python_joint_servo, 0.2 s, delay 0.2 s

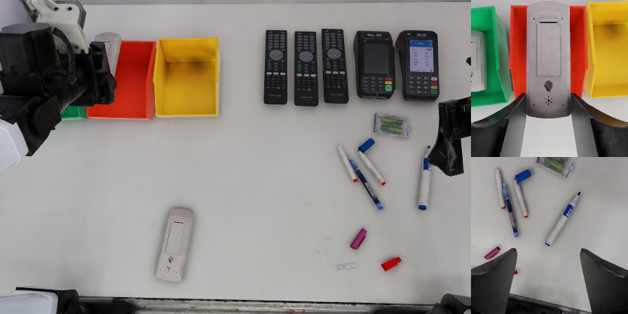R joints -7 65 60 -54 -13 -19, 258 -313 175, 54 15 -83, 27 -96 0, 74. L joints -3 82 54 -7 -2 -1, 405 287 150, 81 -3 -58, -3 -100 1, 49. Camera 1 3 703, 42 4 -91, 2 -100 -4
right.servo_j([-0.130, 1.136, 1.051, -0.934, -0.229, -0.336])
right.gripper.move(0.074)
left.servo_j([-0.056, 1.438, 0.939, -0.126, -0.028, -0.014])
left.gripper.move(0.049)

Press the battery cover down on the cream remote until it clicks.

right.gripper.move(0.075)
left.servo_j([-0.053, 1.676, 0.908, 0.089, -0.031, -0.007])
left.gripper.move(0.030)
